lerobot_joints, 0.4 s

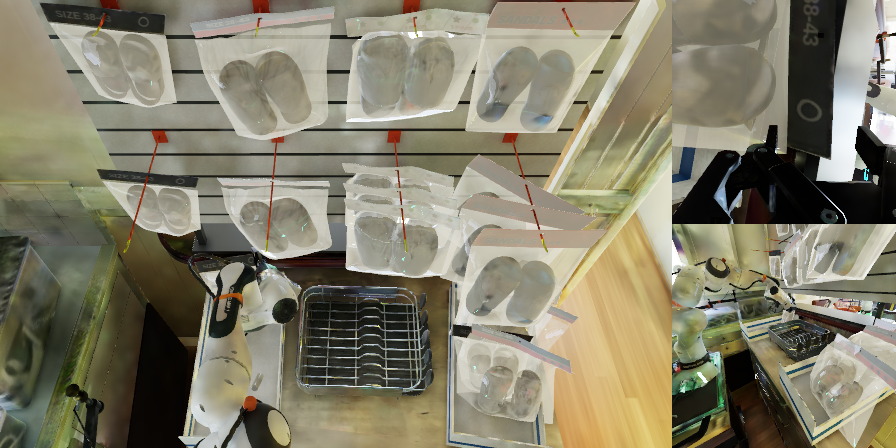R joints 56 47 -46 -89 115 159 2, 805 266 189, 75 37 -54, 51 18 84, 64. Camera -16 2 1504, 59 2 -80, 3 -100 0
{"j1.pos": 56.3, "j2.pos": 46.9, "j3.pos": -45.6, "j4.pos": -88.9, "j5.pos": 114.8, "j6.pos": 159.0, "j7.pos": 2.0, "grip.pos": 76}

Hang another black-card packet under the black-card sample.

{"j1.pos": 54.1, "j2.pos": 50.6, "j3.pos": -44.5, "j4.pos": -84.9, "j5.pos": 112.2, "j6.pos": 157.9, "j7.pos": 6.4, "grip.pos": 76}
